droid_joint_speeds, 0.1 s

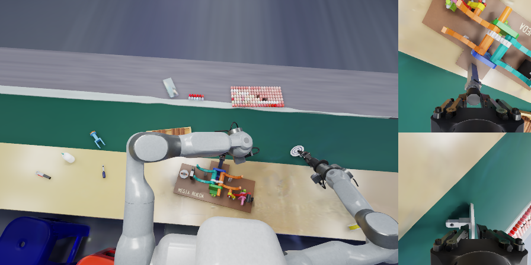R joints 41 18 -120 71 -29 15 12, 590 -523 45, 70 21 -69, 40 69 61, 17. L joints -55 -89 89 -86 -18 9 69, 475 -66 210, 19 8 -98, -39 92 0, 26. Camera 69 37 1256, 44 2 -90, 8 -100 1

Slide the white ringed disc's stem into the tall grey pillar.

[-0.01, 0.00, 0.00, 0.00, 0.00, -0.01, 0.00, 1.00, 0.00, 0.00, 0.00, 0.00, 0.00, 0.00, 0.00, 1.00]
